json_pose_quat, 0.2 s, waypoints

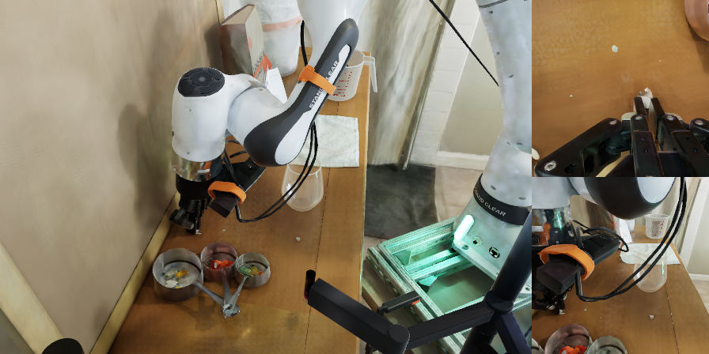R 228 586 15, 13 12 -98, -63 78 1, 10. Camera -415 715 680, 70 -32 -64, -41 -91 0
{"arm": {"position": [0.228, 0.586, 0.015], "rotation": [0.080, -0.331, 0.939, 0.034], "gripper": 0.010}}

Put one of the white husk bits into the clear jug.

{"arm": {"position": [0.215, 0.558, 0.015], "rotation": [0.074, -0.325, 0.942, 0.028]}}
